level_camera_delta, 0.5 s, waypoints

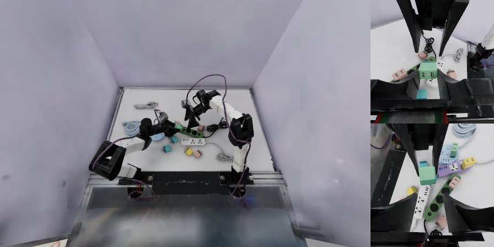R 14 773 470, -79 52 -32, -25 19 95, 63. L -48 780 443, 92 8 38, 39 -25 -89, 41. Camera 944, 0 86 52, 100 0 0

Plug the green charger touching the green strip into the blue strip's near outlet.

R548504517503519487501 L448515504470463531459
